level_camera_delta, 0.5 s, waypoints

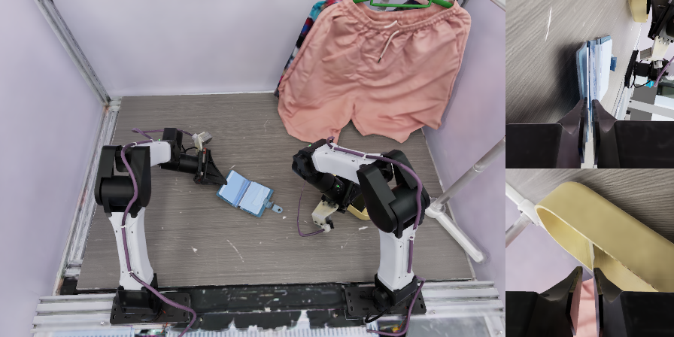R 294 841 396, 66 74 -10, -61 61 51, 14. L -106 870 452, 93 38 1, 38 -92 -14, 5. Camera 904, -1 87 49, 100 1 0

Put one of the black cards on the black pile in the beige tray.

R487464502490516525499 L500500500500500500495
